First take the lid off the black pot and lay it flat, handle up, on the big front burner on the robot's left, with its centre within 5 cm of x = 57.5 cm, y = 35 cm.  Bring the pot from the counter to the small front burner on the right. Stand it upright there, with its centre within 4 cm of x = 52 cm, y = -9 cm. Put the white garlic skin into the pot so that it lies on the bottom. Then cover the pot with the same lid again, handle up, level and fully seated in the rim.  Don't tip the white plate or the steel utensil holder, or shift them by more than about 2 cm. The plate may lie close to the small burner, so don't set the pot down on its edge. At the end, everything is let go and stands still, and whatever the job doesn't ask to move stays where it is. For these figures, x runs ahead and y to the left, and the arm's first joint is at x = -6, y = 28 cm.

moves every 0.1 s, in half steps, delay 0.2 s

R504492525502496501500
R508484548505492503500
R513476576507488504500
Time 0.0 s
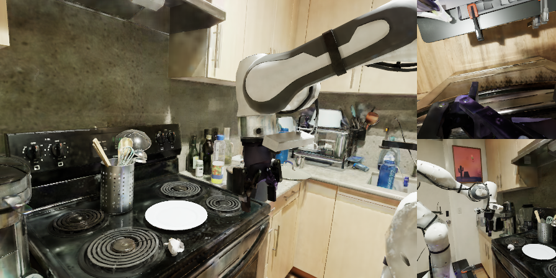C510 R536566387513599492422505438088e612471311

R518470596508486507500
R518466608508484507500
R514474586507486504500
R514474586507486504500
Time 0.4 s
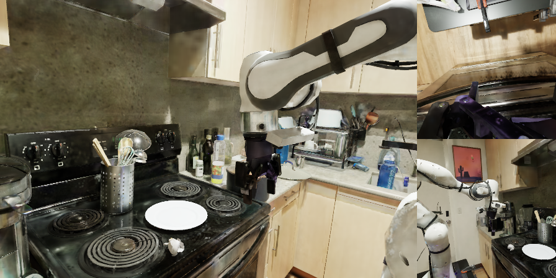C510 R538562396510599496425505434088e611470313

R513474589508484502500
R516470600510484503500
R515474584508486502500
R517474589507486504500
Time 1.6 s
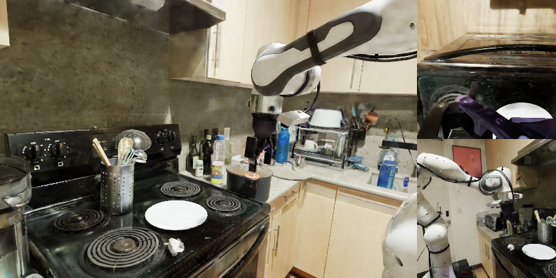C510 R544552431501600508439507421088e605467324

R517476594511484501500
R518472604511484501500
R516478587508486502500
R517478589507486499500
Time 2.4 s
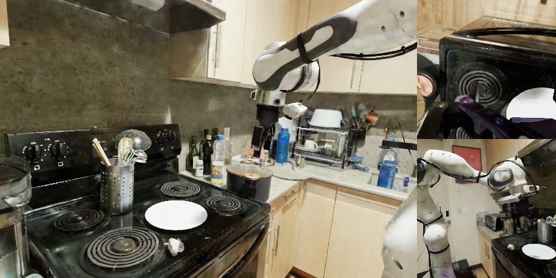C510 R549546454498599515449512415088e598465334

R507478595505484498500
R508476605507484499500
R506480588505486498500
R507480591505486498500
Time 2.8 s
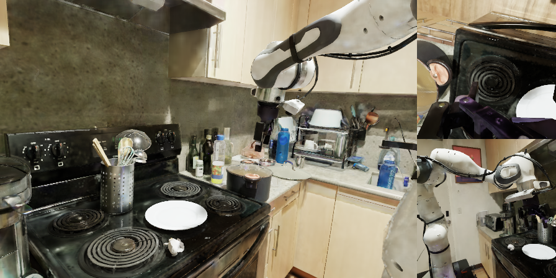C510 R551544464498598517454515412088e593465340

R507480595505484498500
R508476605507482499500
R508480589505486498500
R511482593506486497500
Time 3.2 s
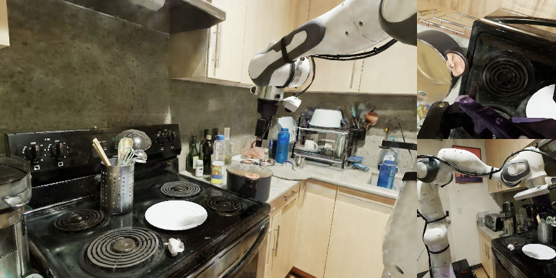C510 R552541475497598520460517410088e588466347

R512480598506486497500
R515478606508484498500
R514480590505486498500
R514482587504486497500
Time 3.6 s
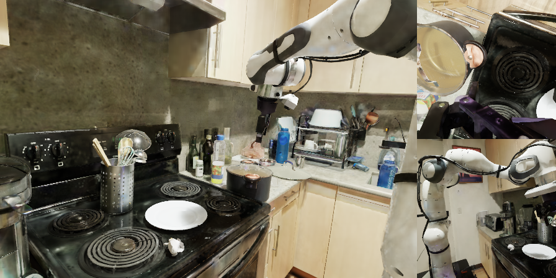C510 R554539487497597523466520408088e582468355

R512484582504486497500
R510482576504486497500
R511484568502488496500
R509484558501490498500
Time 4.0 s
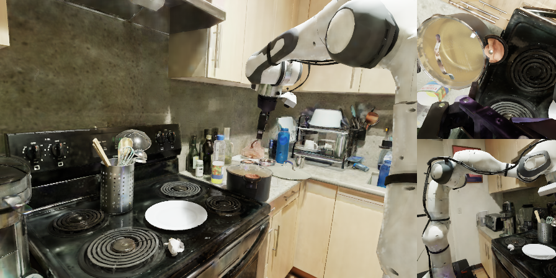C510 R556537498496597526471524407088e577471362

R506488542501492498500
R504488534500492500500
R502488529500494500500
R503488527500494500500
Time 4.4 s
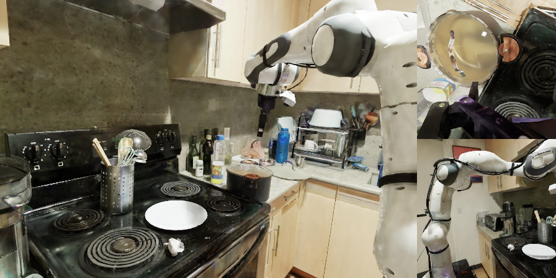C510 R557536505497596527474525407088e575473367

R503488527500494500500
R503490527498492499500
R503490527497492501500
R504492523499494502500
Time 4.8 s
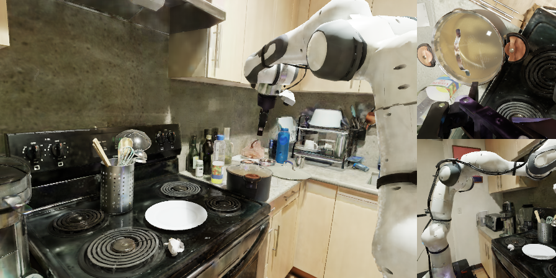C510 R558535507497596528476526407088e574475370

R502494517
R499494511
R498494508
R497492505
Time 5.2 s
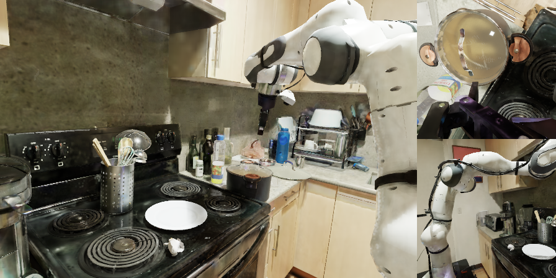C510 R558535509497596528476526406088e573476372

R500494504
R499496502
R499500502
hold
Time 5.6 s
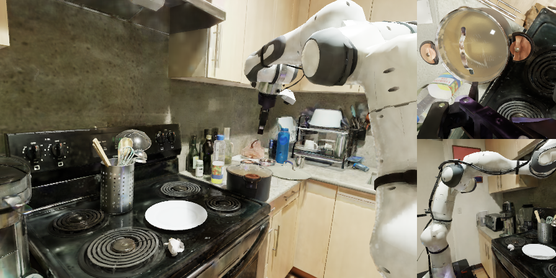C510 R558534510496596527478526406088e573476372

hold
hold
hold
hold
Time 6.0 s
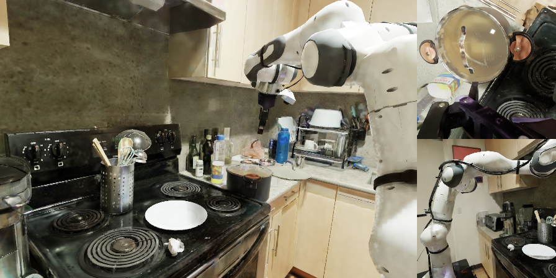C510 R558535510495596527478526406088e573477373

hold
R499512513501498498495
R501526528504498497495
R501548548506496497487
R502562567511494497490
R503562570511494497493
